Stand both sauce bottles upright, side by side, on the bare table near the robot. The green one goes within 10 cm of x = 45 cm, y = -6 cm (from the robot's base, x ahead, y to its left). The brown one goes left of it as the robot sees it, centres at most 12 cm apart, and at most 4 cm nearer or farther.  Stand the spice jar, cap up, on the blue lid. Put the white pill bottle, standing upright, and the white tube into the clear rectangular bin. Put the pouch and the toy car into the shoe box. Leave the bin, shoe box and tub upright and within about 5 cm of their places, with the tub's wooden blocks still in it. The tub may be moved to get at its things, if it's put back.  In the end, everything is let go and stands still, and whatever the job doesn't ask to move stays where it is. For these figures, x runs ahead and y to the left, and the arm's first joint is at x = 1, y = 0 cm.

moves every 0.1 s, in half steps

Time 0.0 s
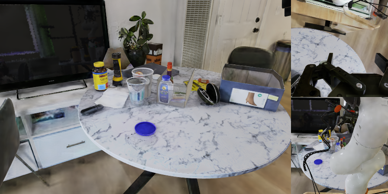C528 R588510374507593464436477427088e652428302

R493504512502502501468
R484510523503504499468
R462524556507510500470
R442538584508516498480
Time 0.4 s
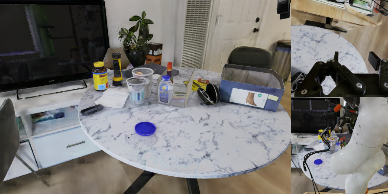C528 R586512378505594467435478428062e650428304

R421550616511520497489
R406556637512524496500
R395558651510526495500
R390560656510528495500
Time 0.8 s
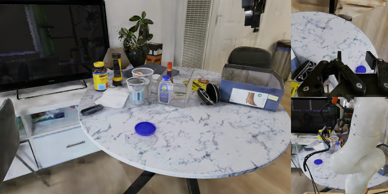C528 R575520395502597475427484433056e640427315

R386560658510528495500
R385560657512528496500
R385558657514528497500
R385558657514528497500
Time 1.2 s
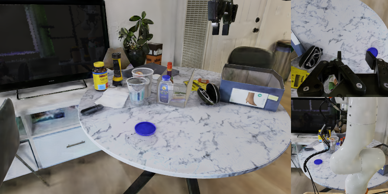C528 R561529417501598482419490442056e625429332

R385558657513528498500
R383558656513528498500
R384560659513528498500
R383562660514528497500
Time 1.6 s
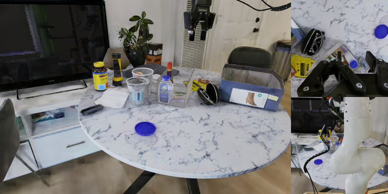C528 R548537437500600490412495452056e611438346

R382564658515526498500
R384564659515526498500
R400572636513524498500
R417578615513520498500
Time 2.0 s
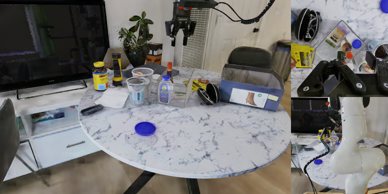C528 R534547456500600497407499463056e599452359

R441584583508514498500
R458586561505508499500
R471570541503506499500
R480552530
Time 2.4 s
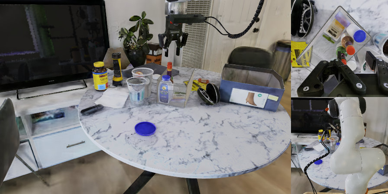C528 R529560463501600499406501465056e594463366

R484526523
R487508518
R486498515
R487494513
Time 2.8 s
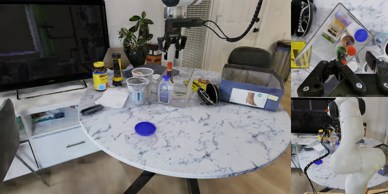C528 R529563464501600499406501466056e593465367

R488496512
R488498512
R492500509
R496502507
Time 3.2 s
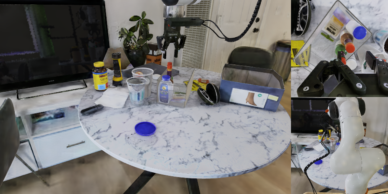C528 R528562465500600500406500467056e593466367

R498504503
hold
hold
R502498497
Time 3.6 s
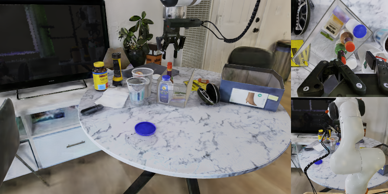C528 R527563466500600500405500467056e592467368

R502496497
R503496495
R503498495
R502498497
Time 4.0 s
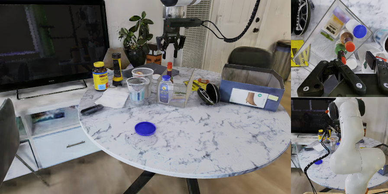C528 R527563466500600500405500467056e592467368

R502498497
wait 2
R501510498
R502522497
R502540497
R505558496
R504570498
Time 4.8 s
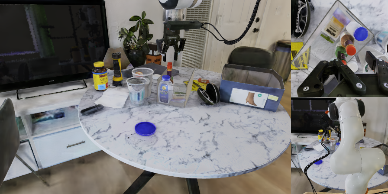C528 R528567465501600498405501468056e592468369

R503574499
R501566503
R499554502504498505500
R498534503504498505500
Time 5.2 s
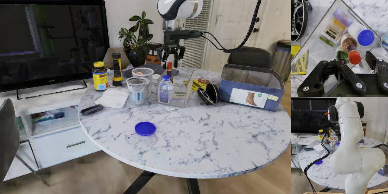C528 R529576464502600498405501468056e590471370

R496520502504498505500
R496510502504498505500
R497506501504498505500
R497506501504498505460
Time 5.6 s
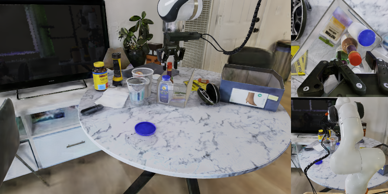C528 R528577465501600499405501468055e590472370

R497506501502498504460
R499506497502498504460
R500502496502498501460
R500500496500498500465
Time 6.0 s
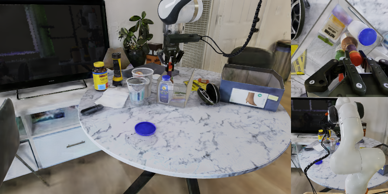C528 R528578465500600500405500468024e590472370

R501494494500498500475
R503494495500498500477
R503494495500498500477
R502494497500498500477
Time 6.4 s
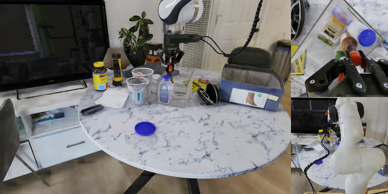C528 R528578465500600500405500468023e590471370

R503494499
R501494503
R500494504
R500496504
